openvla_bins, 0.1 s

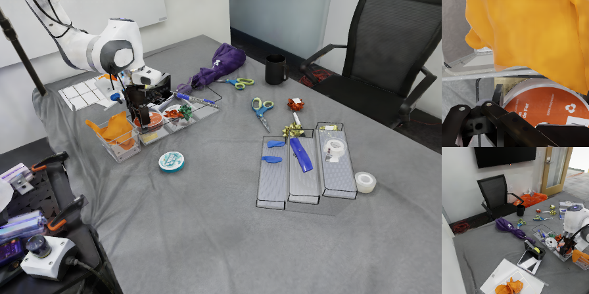R -277 -67 981, -2 83 56, -56 -48 68, 87. Camera 632, -6 -73 -68

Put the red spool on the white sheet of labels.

128 123 124 128 128 128 137
